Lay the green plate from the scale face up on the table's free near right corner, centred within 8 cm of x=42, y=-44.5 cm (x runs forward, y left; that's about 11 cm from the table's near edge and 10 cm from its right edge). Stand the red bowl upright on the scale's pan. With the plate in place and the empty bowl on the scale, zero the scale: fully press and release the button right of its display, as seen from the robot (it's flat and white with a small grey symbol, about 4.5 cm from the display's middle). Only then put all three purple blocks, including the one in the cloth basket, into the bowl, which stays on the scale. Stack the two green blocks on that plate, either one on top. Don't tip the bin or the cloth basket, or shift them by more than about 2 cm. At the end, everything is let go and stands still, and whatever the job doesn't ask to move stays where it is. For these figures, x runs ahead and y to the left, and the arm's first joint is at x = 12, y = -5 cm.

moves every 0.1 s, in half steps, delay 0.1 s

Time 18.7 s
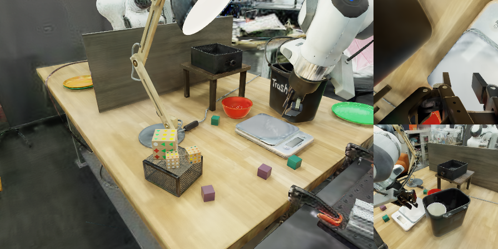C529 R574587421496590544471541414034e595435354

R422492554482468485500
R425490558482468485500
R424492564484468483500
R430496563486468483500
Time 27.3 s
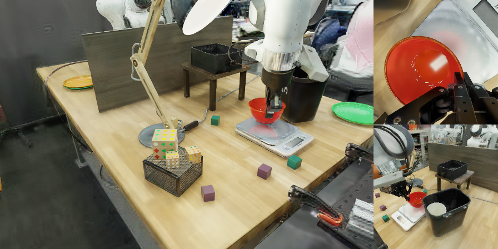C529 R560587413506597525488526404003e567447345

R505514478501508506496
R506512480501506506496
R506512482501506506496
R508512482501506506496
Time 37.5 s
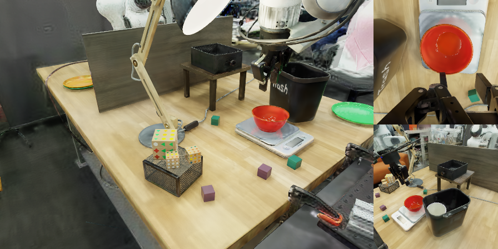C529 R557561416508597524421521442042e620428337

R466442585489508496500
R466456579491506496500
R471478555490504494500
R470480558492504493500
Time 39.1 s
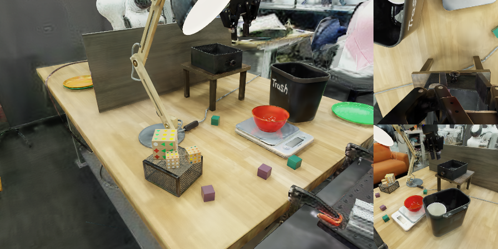C529 R543538461513598513413518454042e593436353

R469514583493506497500
R468520587493508495500
R469520574493504495500
R474534557493504497500
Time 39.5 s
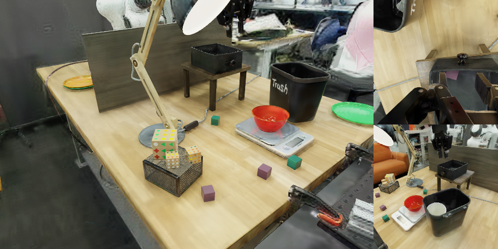C529 R541539472514598511411518458042e585442360

R478542540493502497500
R481544527494502499500
R484538520
R485530516
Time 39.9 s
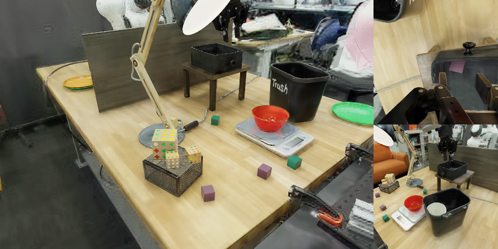C529 R540545477516598509410518460042e580447366

R487524513
R486520511496500501500
R486518509
R486520509
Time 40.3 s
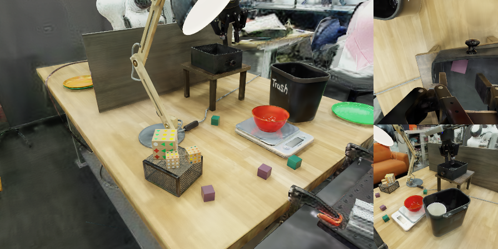C529 R540548479516598508410518460042e578450368

R485520507
R485516505
R484510503
R484504501
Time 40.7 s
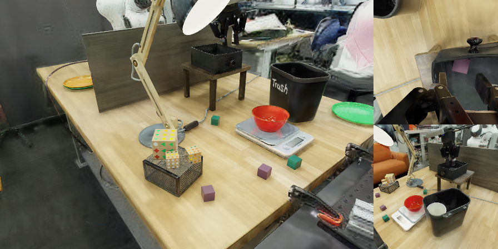C529 R540550480517598508410518461042e577451369

R485502499
R485502499
R489502498
R493502497
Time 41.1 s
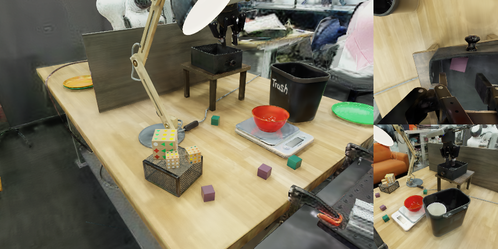C529 R539550480516598507410517460042e577452370

R498502498
hold
hold
hold
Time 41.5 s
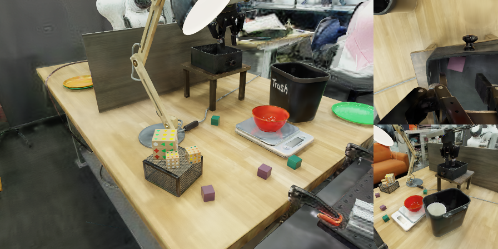C529 R538551480516599507410517460042e576453370

hold
R501520496497510495500
R503542493494518489500
R505558497494520489500
R507566505498516490500
R508564508501512494500
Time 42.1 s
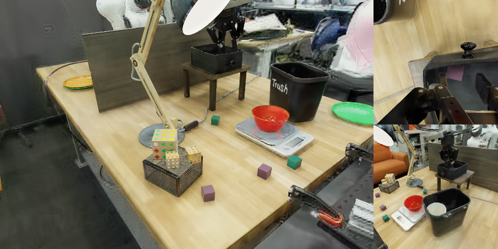C529 R539556478519598502409519463042e574455372

R510556508501508496500
R506544509504508499500
R505536511504506501500
R500522510507506503500
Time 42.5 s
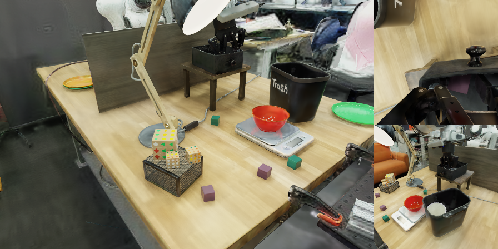C529 R541564478523597499409521465042e572459374

R496514511507504503500
R496506509507504503500
R493504508507504503500
R493502508507504503460
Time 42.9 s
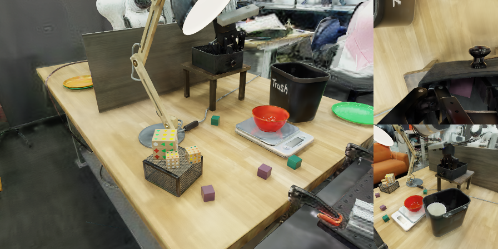C529 R541566478523597499409521465042e571460375

R495502507507504503460
R497504505505504503460
R500504502504502501470
R502506500502502502472
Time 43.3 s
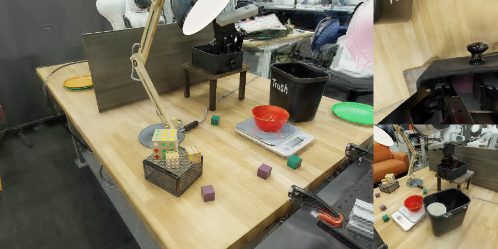C529 R540566479522598501408521467028e571460375

R503506497500502500472
R505506495500500500473
R505506495
R505506495
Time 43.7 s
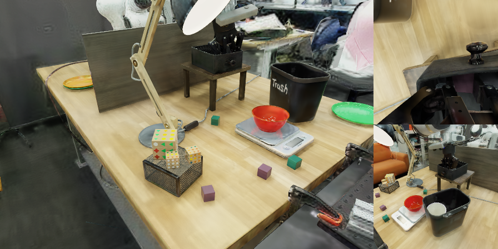C529 R540565480521598502408521467027e572459375

R505506495
R505506495
R505476495
R505446495
R505400493
R506360490
R522342460496492501490
R536342433495486503490
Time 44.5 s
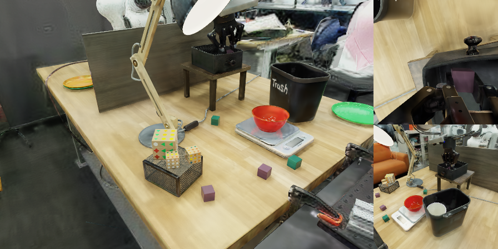C529 R539556481519598503407519467026e574456373

R549390405493482504490
R556440383491480504490
R559480370490480502490
R550498393492482502490
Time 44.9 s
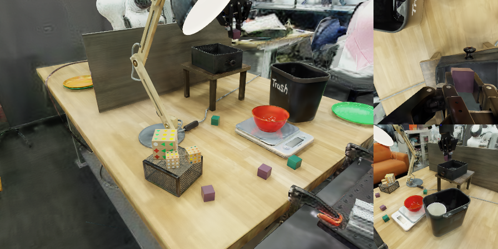C529 R544540471516599502409515462026e583445364

R545514400495482503490
R546524402497480505490
R549532399497478505490
R543524415497482505490
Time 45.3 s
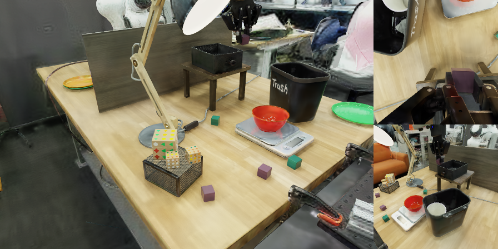C529 R548543461514599501411513457026e590439358

R541526415497482505490
R541532415497482507490
R542540411497480507490
R537532424497482505490
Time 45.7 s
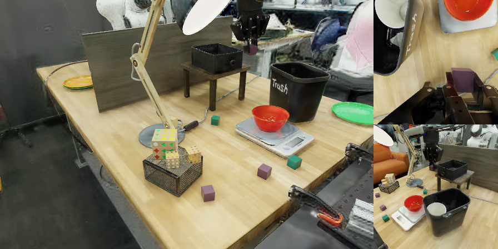C529 R553550449511599500413510451026e596434353

R535534425497482505490
R535538425497482505490
R536546420497482507490
R532536431497484505490
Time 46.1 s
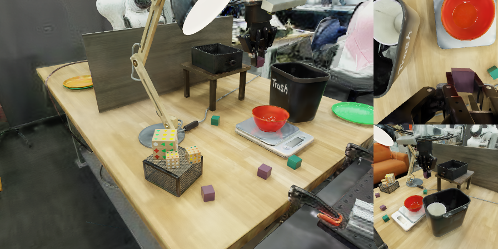C529 R556557442510600499416508447026e600433350

R532540431497484505490
R530542430497484505490
R533550425497482507490
R527538437497484505490
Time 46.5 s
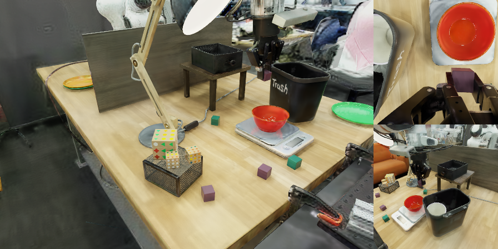C529 R560565433508600498418506443026e603432349

R525544439497484505490
R524550441497484507490
R524560440495484507490
R519550449495488507490
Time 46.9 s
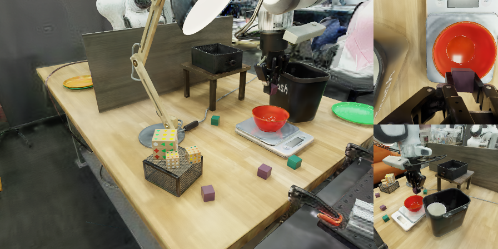C529 R564573425507600498421504439026e603431348

R514560462495488505490
R507566476497490505490
R505572485498490502490
R508572490498492500490
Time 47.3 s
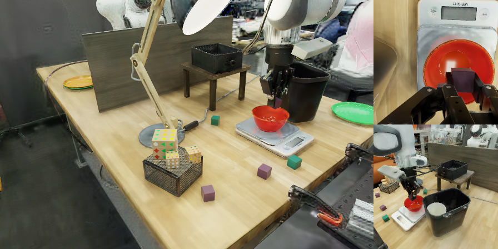C529 R565581419503600497423500436026e601432350

R509554496498492498490
R509544502498494498490
R508536507
R504530509
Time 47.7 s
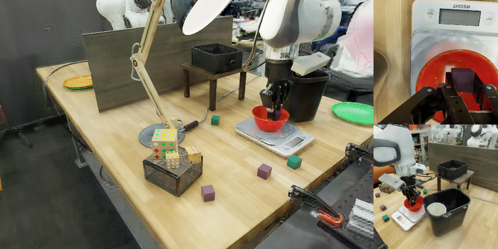C529 R566590417504600496424500435026e594435353

R505526511
R503524512
R501522514
R501522514
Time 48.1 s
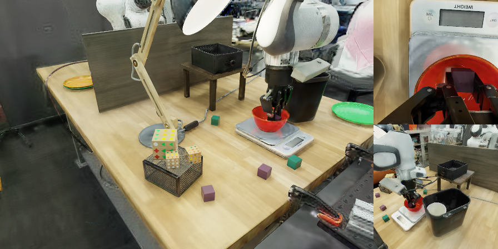C529 R566594417504600496424500435026e591437356

R501522514
R501516512
R501510512
R501506512
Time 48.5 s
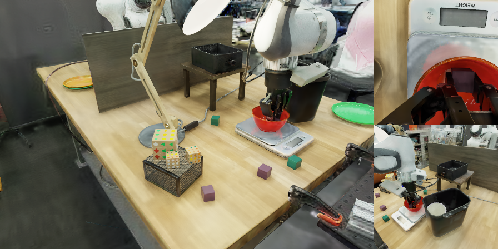C529 R566597417504600496424500435026e589438357

R501502512
R501502512
R502500510
R501500506
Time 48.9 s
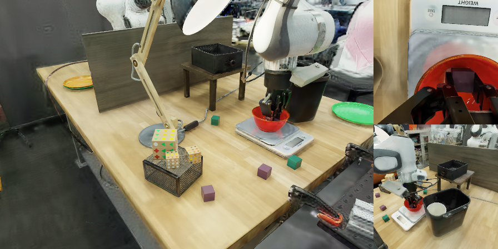C529 R566597418504600496425500434026e588439358

hold
hold
hold
hold
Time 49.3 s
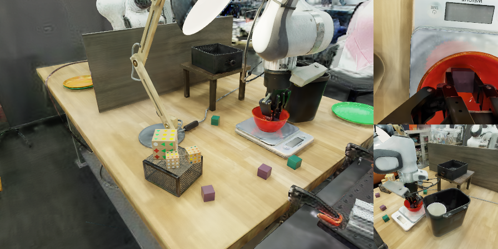C529 R566597419504600496426500433026e588439358

hold
hold
hold
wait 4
R500498500500500500514
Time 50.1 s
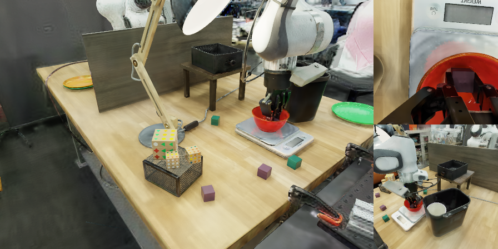C529 R566597418504600496426500433026e588439358

R500498500500500500514
R500498500500500500514
R500500498500500500507
hold
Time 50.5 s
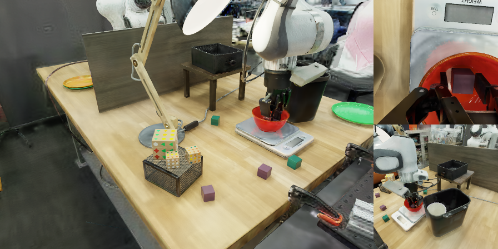C529 R566597419504600495426500433040e588439358

hold
hold
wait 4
R502470500
R502440500
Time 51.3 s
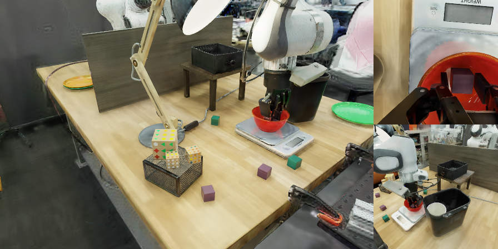C529 R566597418504600495426500433039e589438357

R497404486500504502500
R490376472500510502500
R481394441499514504512
R477422413499516506512
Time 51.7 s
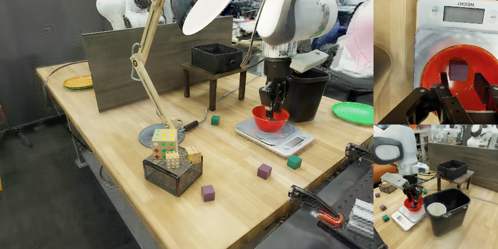C529 R565587418505600495425500434040e595435352

R477452396499516506510
R476480391501516506508
R472494393501516506507
R468500401503516505506
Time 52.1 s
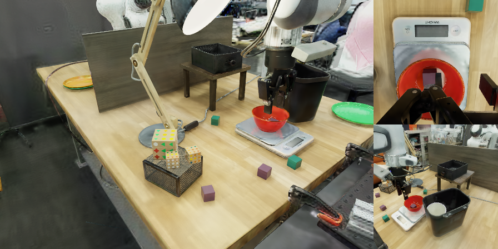C529 R561580405502600492420497440055e607430344

R462508410506518509500
R457514415508518510505
R453520416509518512505
R449524419509518512506
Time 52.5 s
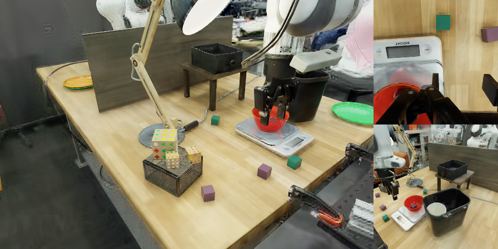C529 R555581391499600492416495445061e609429341

R444528422509520512500
R443530429509520512500
R441534435508520510500
R440540440510518508500
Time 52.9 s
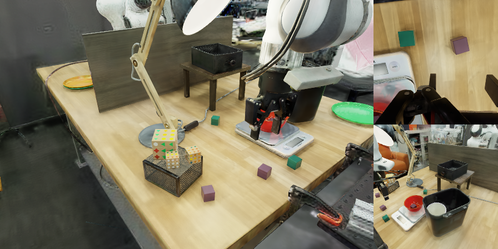C529 R547584379492600494413490452065e606429339

R439542446511518506500
R433540449511516502500
R427534455510516500500
R420530460510518498500
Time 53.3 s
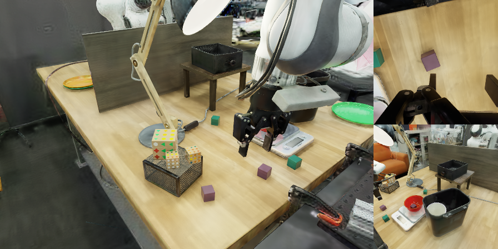C529 R538589368489599496410489459065e597431336

R412522462509520496500
R410518465507518494500
R417514469507516494500
R434512480505514495500
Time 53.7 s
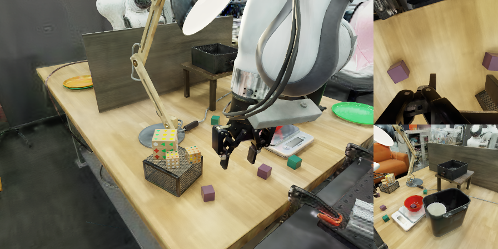C529 R527590360490600499407491466065e589433333

R448514487502512491500
R456516493502512489500
R460516495502512489500
R465516498502510489500
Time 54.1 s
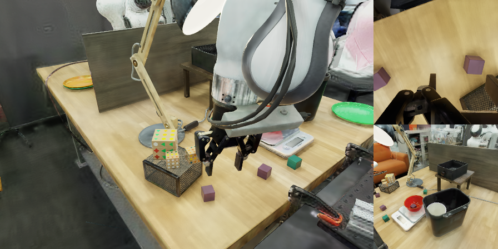C529 R519591356493600499405493471065e585435331

R471516496502508491500
R475516499502508491500
R477514499502506491500
R478514501502506491500
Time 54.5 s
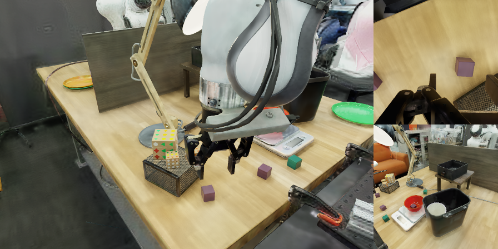C529 R515592354497600499403496474065e581436330

R478512501503506493500
R482512502503506493500
R489512505503504495500
R493510506503502495500
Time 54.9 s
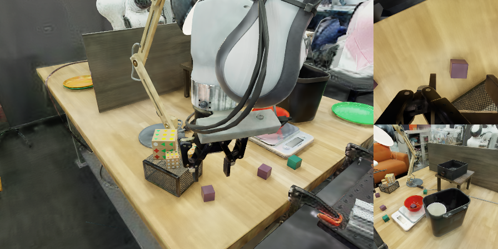C529 R513592353498600498403498476065e579437329

R495510507
R497508507
R497508507
R497506507
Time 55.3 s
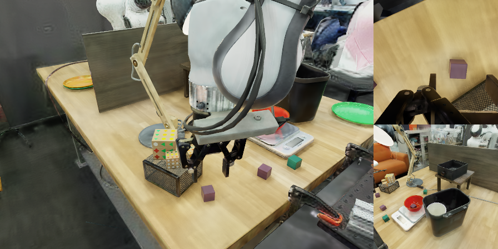C529 R512593353499600498403499476065e579438329

R497506505
R498502502
hold
hold
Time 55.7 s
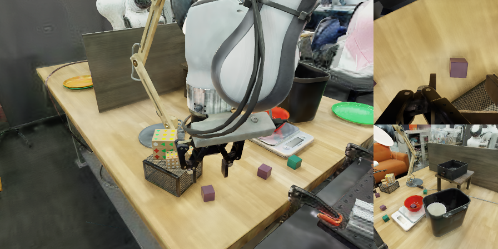C529 R512594353500600500403500477065e577438329

hold
hold
R497520497500502502486
R495542495500504502486
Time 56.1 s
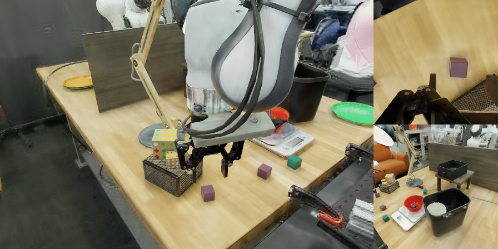C529 R512594354501600500403500477064e577439329

R495558495500504502487
R491568498
R490566502
R489558506
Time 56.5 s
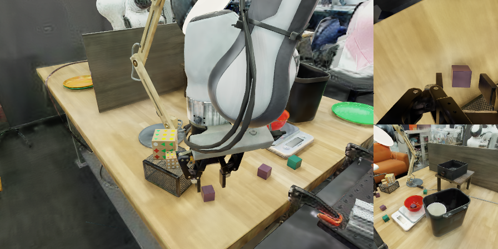C529 R512600352502600500402502479050e572441328

R489540506
R489524506
R489510505499498506500
R491504504499498506500
